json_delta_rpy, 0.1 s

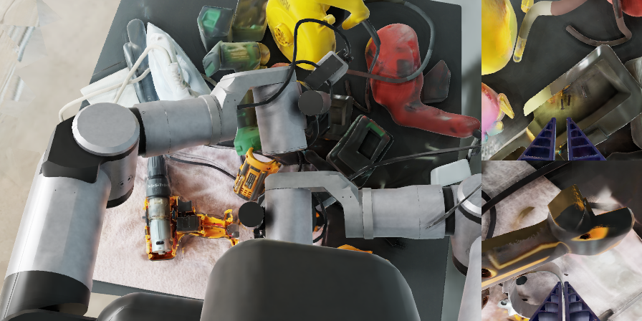R 214 -39 25, 7 -8 -99, -75 -66 0, 5. L 443 -63 53, 33 -26 -91, -61 -79 0, 13. Camera 125 27 1145, 18 2 -98, 12 -99 0

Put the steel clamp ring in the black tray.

{"right": {"position": {"x": -2.3, "y": 0.5, "z": 4.1}, "rotation": {"roll": 0.0, "pitch": 0.1, "yaw": 0.9}, "grip": 0.00}, "left": {"position": {"x": -3.4, "y": 2.6, "z": 11.4}}}
